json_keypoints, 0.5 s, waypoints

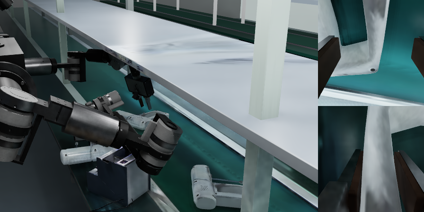R 324 17 58, 17 66 -73, 97 -25 0, 21. L 666 290 82, 31 11 -94, -35 94 0, 49. Camera -33 -1428 730, 39 86 -33, 91 -41 0
{"right": {"points": [303.8, -62.2, 146.2, 303.8, 21.9, 58.1, 343.6, 11.7, 57.9]}, "left": {"points": [629.0, 276.3, 195.4, 654.0, 322.4, 82.1, 678.0, 257.6, 82.1]}}

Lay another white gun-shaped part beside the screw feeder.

{"right": {"points": [304.0, -61.7, 119.9, 314.2, 19.6, 31.6, 333.6, 14.6, 31.6]}, "left": {"points": [629.0, 276.3, 195.2, 653.9, 322.6, 81.9, 678.0, 257.5, 81.9]}}
